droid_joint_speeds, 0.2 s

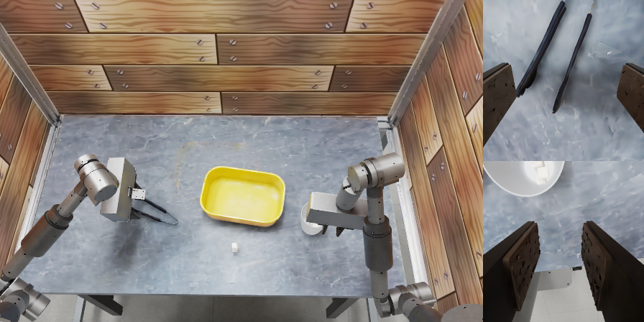R joints 129 -104 -78 -113 9 144 28, 337 -263 162, 0 0 -100, -15 -99 0, 29. L joints 56 92 -73 -106 -33 112 40, 433 273 102, 11 -12 -99, -99 2 -12, 71. Camera -34 -44 1188, 49 1 -87, 1 -100 -1

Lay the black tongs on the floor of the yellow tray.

[-0.10, 0.00, -0.02, 0.01, 0.01, -0.10, -0.01, 0.65, -0.49, -0.08, 0.46, 0.65, -0.36, 0.02, 1.05, 0.10]
